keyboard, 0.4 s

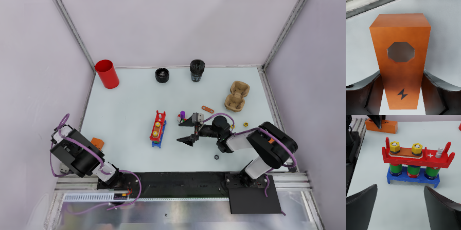R 21 826 389, -99 4 11, 11 -2 99, 76. L -442 936 316, -3 98 -19, -95 3 30, 52. Camera 969, -1 86 51, 100 2 0

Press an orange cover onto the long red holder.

R> a1 r6 w8 i1 e1 j1 z12 L> d6 r28 s5 k1 l1 x12
